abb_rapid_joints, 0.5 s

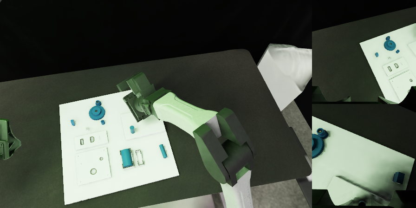R joints 27 120 87 -21 0 0, 442 -29 34, 51 26 -82, 45 -89 0, 34. L joints 28 84 80 -54 32 38, 327 350 208, 64 -25 -72, -34 -94 2, 51. Camera 14 -4 827, 50 -9 -86, -19 -98 0
T_ROB_R: MoveAbsJ [26.9,120.3,86.6,-21.2,0.0,-0.3], vmax, fine, tool0;
T_ROB_R: g_MoveTo 34.0;
T_ROB_L: MoveAbsJ [28.2,84.0,80.2,-54.1,31.9,38.5], vmax, fine, tool0;
T_ROB_L: g_MoveTo 51.1;

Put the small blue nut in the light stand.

T_ROB_R: MoveAbsJ [27.1,120.1,86.7,-21.3,0.4,-0.1], vmax, fine, tool0;
T_ROB_R: g_MoveTo 34.3;
T_ROB_L: g_MoveTo 50.6;
